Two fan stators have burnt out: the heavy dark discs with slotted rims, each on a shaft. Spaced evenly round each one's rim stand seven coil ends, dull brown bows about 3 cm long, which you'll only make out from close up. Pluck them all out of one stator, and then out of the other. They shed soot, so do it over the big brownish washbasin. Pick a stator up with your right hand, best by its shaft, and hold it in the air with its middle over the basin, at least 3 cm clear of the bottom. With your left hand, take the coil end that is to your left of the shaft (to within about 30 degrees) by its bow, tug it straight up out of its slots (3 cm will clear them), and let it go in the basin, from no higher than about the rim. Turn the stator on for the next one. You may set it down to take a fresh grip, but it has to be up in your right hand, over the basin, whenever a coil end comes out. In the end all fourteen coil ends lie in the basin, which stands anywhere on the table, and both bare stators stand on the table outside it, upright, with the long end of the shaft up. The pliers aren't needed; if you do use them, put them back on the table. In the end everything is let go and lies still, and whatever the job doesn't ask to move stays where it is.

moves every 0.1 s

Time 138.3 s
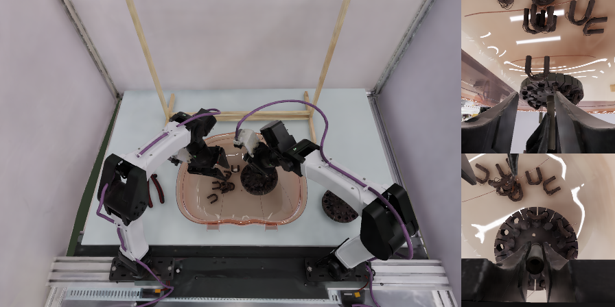C558 R511706365442576530540494592015 L487712363527596489521506598043

R479481478494466507490 L499498504504498502500
R481481476494470507490 L507490501503499498500
R482480477494476508490 L507490500502499498500
R483479478493482510490 L508491499501498498500
R483479480493487510490 L510491498501498497500
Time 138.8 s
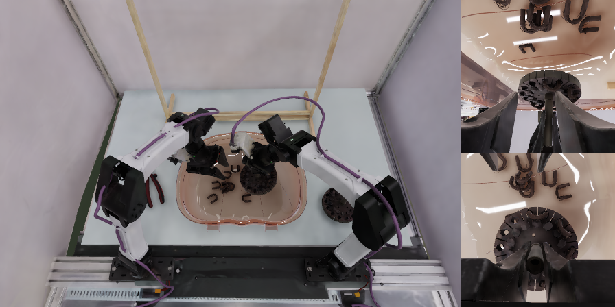C558 R510706363440578516518494598015 L487710363529595491521503598043

R484479481493490511490 L512490498501498497500
R484480482493492510490 L512489498501499496500
R484480483492492511490 L511490498500498497500
R484481483492492510490 L511491498500498497500
R485485484493493510490 L511491499500498497500
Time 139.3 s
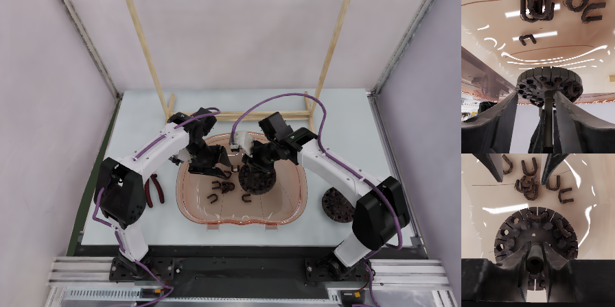C558 R508702362437577513515496599015 L489708362532594491521502598043

R487491486494494508490 L510491500500498497500
R491497487494495506490 L508492501
R493499488495496505490 L507494502
R494499491496497504490 L506494502
R495500493497498503490 L506494502
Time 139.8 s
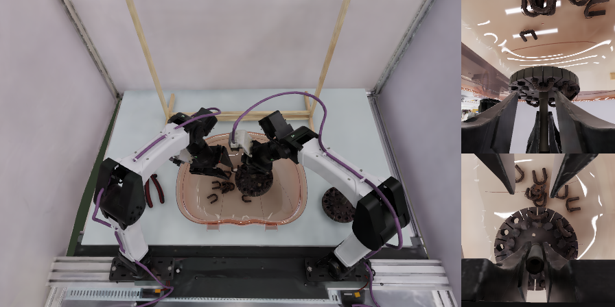C558 R506700360433574508512500599015 L490707362533594491521502598043

R497500496498499502490 L506494502
R499501497 L505494503
R500502499 L504496503
R500502499 L501498502
hold
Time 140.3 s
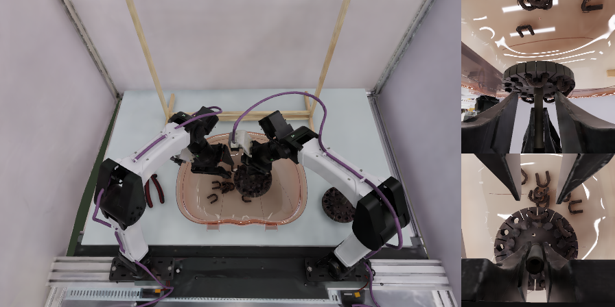C558 R506700359432573506511501599015 L492705362534594492520501598043

R500502499
hold
R500502499
hold
hold
R501502500
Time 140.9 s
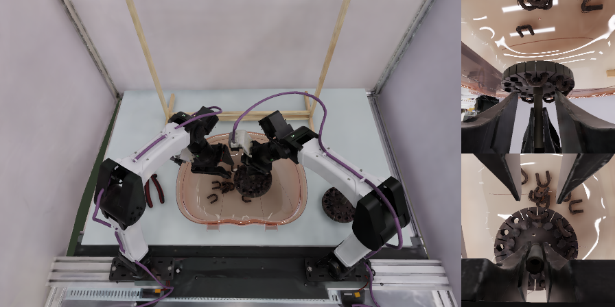C558 R506700359432573506511502599015 L492705362534594492519501598043

hold
hold
hold
hold
hold
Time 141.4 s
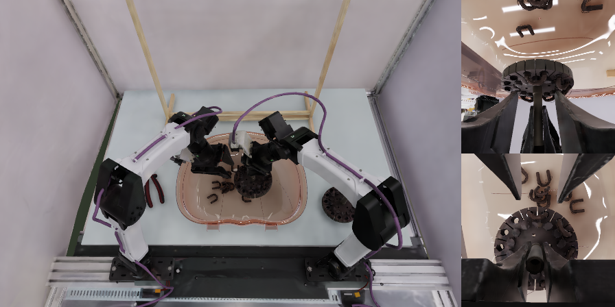C558 R506701359432573506511502599015 L492705362534594492519501598043

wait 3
L505506498
L509511497
L511514496501499500500
L511517495
L508517496
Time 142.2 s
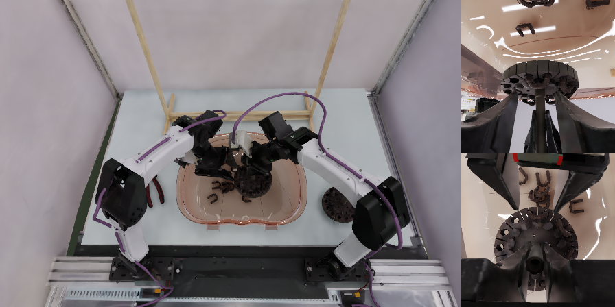C558 R506701359432573506511502599015 L495708361535593493521500598043

L505513499
L503513500
L501516499
L501517499499498502500
L500518498499499503500
